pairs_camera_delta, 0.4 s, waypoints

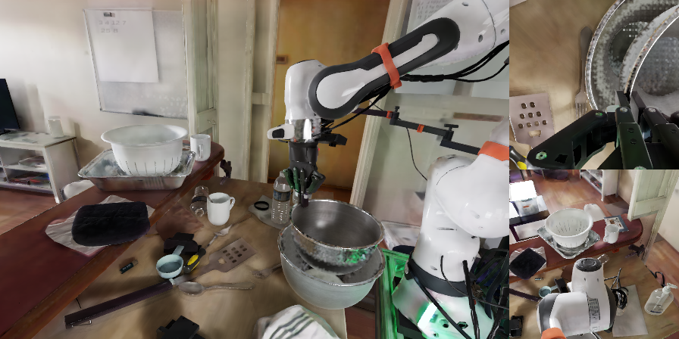R 129 86 695, 4 97 23, 59 16 -79, 9. Camera 548, 4 -93 -38

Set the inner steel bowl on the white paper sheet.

position x=+3 y=-7 z=+3 rotation rx=-0.3 ry=-0.2 rz=-1.9 grip=-9
